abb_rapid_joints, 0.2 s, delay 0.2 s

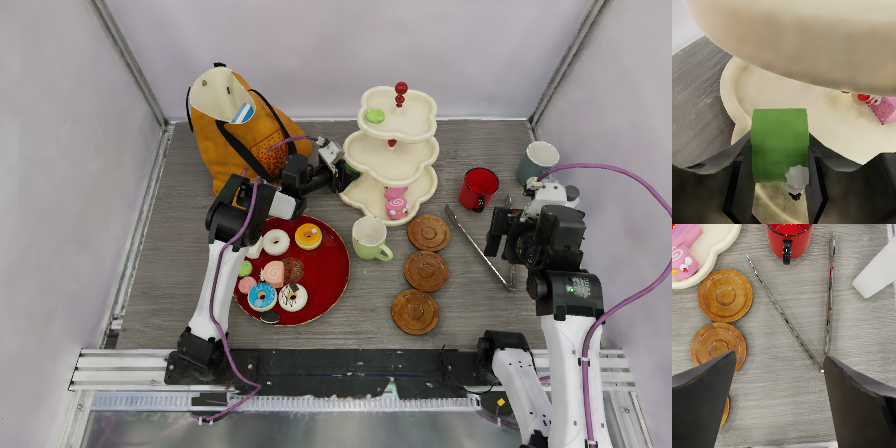R joints -5 37 51 -49 0 0, 213 -320 233, 82 -7 -57, -8 -100 0, 71. L joints -22 143 81 58 35 3, 528 -14 45, 53 -84 -6, -85 -53 0, 32. Camera -176 13 961, 50 2 -87, 1 -100 -2
T_ROB_R: MoveAbsJ [-5.4,37.1,50.8,-48.8,0.0,0.3], vmax, fine, tool0;
T_ROB_R: g_MoveTo 71.4;
T_ROB_L: MoveAbsJ [-22.3,143.3,81.1,57.9,35.5,2.7], vmax, fine, tool0;
T_ROB_L: g_MoveTo 32.2;

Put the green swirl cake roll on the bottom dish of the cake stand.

T_ROB_R: g_MoveTo 72.2;
T_ROB_L: MoveAbsJ [-22.6,143.4,81.3,57.9,35.0,2.1], vmax, fine, tool0;
T_ROB_L: g_MoveTo 15.7;
